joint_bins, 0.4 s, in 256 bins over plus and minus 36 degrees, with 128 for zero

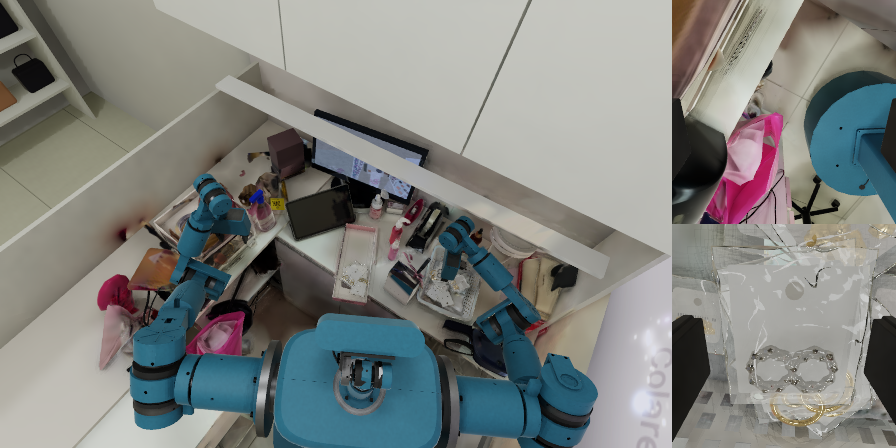R joints 146 -80 37 75 48 -110 -30, 500 -336 59, -5 -8 -100, -98 22 3, 59. L joints -132 -79 114 -114 -42 141 -46, 470 405 230, 4 -3 -100, -2 -100 3, 72. Camera -110 48 1288, 53 2 -85, 8 -100 2

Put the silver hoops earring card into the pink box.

124 129 127 129 126 130 128 202 128 128 128 128 128 128 128 255
